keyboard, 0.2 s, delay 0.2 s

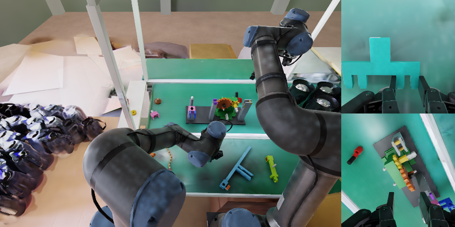R 431 555 732, -17 98 9, -52 -1 -86, 36. L 190 866 406, 3 100 5, 100 -3 -4, 32. Camera 914, -1 76 65, 100 1 0

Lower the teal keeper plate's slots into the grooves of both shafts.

L> d15 r27 w32 i11 e7 l1 x31
